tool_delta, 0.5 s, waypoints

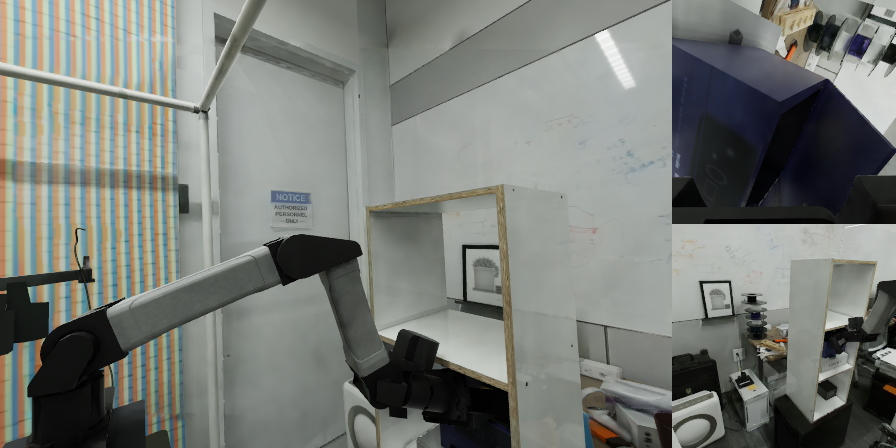R 276 331 536, 80 41 45, 14 -84 52, 41. Camera 236, 0 -4 100, 100 4 0

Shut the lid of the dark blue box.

R507488475489497519488
